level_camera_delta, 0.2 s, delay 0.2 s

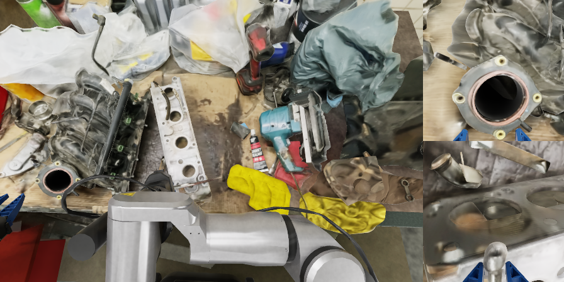R -102 592 94, 0 93 37, -23 -36 90, 15. L -423 492 55, -1 70 71, 100 0 2, 30. Camera 756, 0 94 35, 100 0 0

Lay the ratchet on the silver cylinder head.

R500501499500500500510 L500500500500500500499
